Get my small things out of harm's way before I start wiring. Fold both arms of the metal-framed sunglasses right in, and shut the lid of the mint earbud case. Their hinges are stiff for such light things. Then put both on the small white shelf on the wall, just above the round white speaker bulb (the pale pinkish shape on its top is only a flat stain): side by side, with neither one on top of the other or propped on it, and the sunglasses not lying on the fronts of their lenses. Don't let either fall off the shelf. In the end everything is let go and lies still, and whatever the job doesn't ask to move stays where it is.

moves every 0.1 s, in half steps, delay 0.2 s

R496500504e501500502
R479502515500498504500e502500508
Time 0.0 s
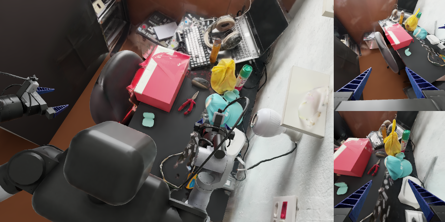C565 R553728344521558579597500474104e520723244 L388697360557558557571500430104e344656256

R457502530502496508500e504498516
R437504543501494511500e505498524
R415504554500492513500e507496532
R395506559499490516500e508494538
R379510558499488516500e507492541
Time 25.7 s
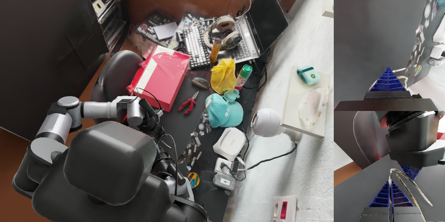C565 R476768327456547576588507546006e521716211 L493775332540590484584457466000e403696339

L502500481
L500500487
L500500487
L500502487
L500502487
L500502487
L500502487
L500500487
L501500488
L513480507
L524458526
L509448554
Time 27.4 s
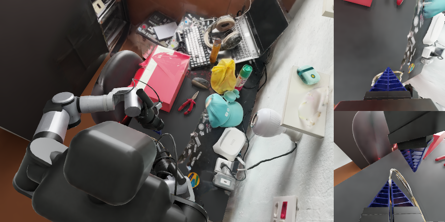C565 R480763330459546578589504545006e521716212 L487762346543589484584454470000e397691342

R577402555515516490495 L421462580499490494500
R577404555515518490495 L425466578500490496500
R576404554513522491495e511512535 L442476558499492498500
R577402551513524491495e516512541 L459482543499494498500
R573400548515522490495 L479492521
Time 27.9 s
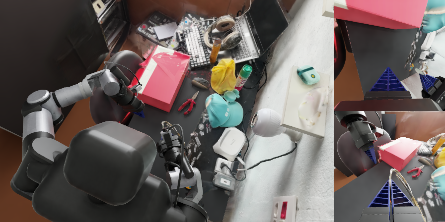C565 R499740344476540589596493529006e520719218 L467753364547587485584451476000e383685341

R573398548515524490495 L493498513
R573396544515528490495
R572392542516530492495e521508572
R568392538514530493495e539500583
R564388535515528490495
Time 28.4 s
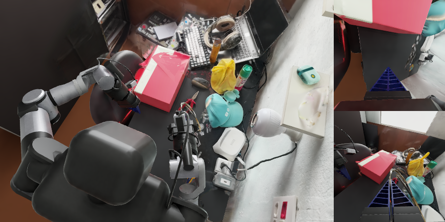C565 R520714355503529596598482502006e520722234 L465752367547587485584451478000e381683341

R560386530514530493495
R563386527513532494495e533478611
R560384521513532496495e554460616
R561382519512532492495
R557382516510532493495
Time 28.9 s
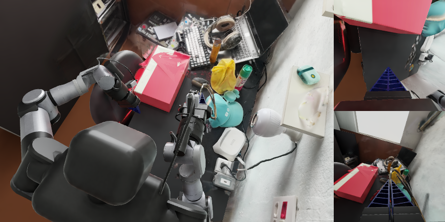C565 R538685362533517593593477471006e526717260 L465752367547587485584450478000e381683341

R557380512509532496495e532424614
R556382505508532498495e539410604
R563378500509534496495
R563382496507534501495
R564386490505534502495
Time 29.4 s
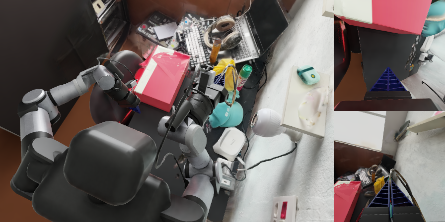C565 R554654364560508580579477443006e532699287 L465752367547587485584450478000e381683341

R568388479504534504495
R572394473504534507495
R576408464502532517495
R583418452499532521495
R583448443499530525495
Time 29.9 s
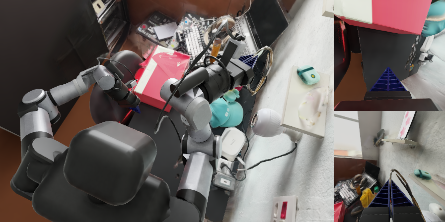C565 R573626357582510557558482420006e528675303 L465752367547587485584450478000e381683341

R585474437496526529495
R564498450496518524495
R544508462498512519495
R522510482498504510495
R506502495
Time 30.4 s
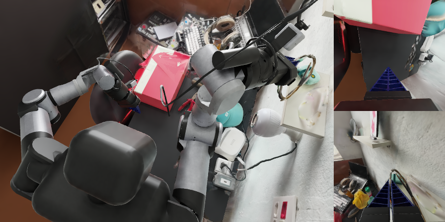C565 R591619344588528539543491410006e524657308 L465752367547587485584450478000e381683341

hold
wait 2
R514508479498500510495
R529514456498500519495
R535514449500500522495
R532516453500498522495
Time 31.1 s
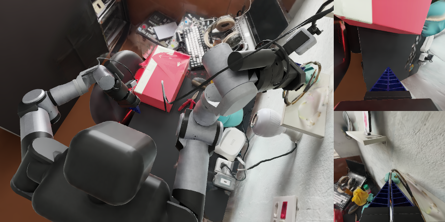C565 R595621338585535538543493410006e524654308 L465752367547587485584450478000e381683341

R523520466499500516495
R515524477499502512495
R509528487499500507495e481498503
R505528493500500504495e478502504
R501516497
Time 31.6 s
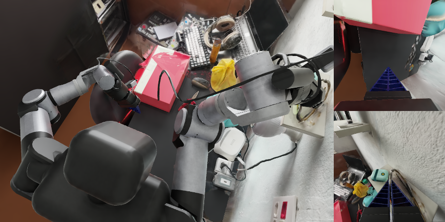C565 R601626330580546538544497410006e522647308 L465752367547587485584450478000e381683341

R501508497
R501506497
R502506499
R502506499
R501506497
R499506498
R500506500
R500506500
R502506499
R500504500499500503520
R500504500499500503520
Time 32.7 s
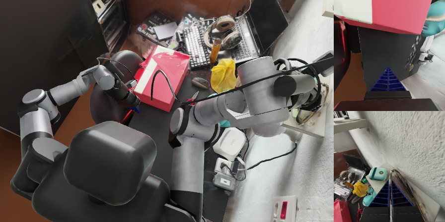C565 R601628330580546539544498410006e520648309 L465752367547587485584450478000e381683341

R502500499500500500514
hold
hold
hold
hold
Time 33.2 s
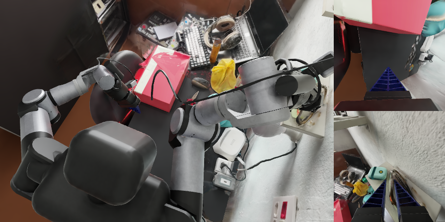C565 R601629329579547538544498410024e520647309 L465752367547587485584450478000e381683341

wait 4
R495474498500502496500
R489450496502502490500
R484440508504500485500
R482442518503500483500
R481458530501498484500e472500503
R483474533502498486500e475510504
R490492521501500493500
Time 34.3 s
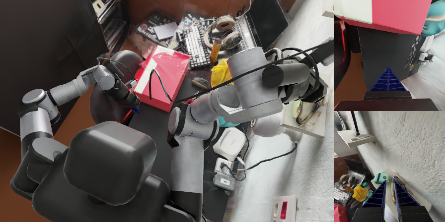C565 R598615332585536539544494410024e518645309 L465752367547587485584450478000e381683341

R496500506
R500502500
hold
hold
hold
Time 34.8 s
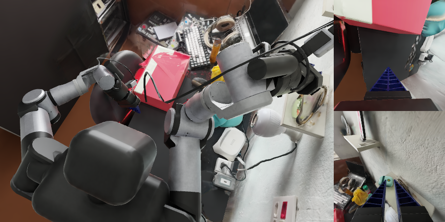C565 R597614335586533539544493410024e515646309 L465752367547587485584450478000e381683341

hold
hold
hold
hold
hold
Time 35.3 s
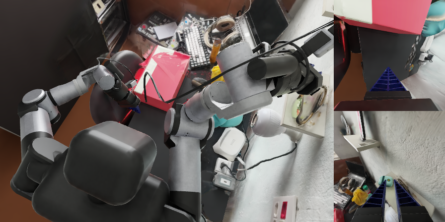C565 R597614335586533539543493410024e515646309 L465752367547587485584450478000e381683341

hold
hold
hold
hold
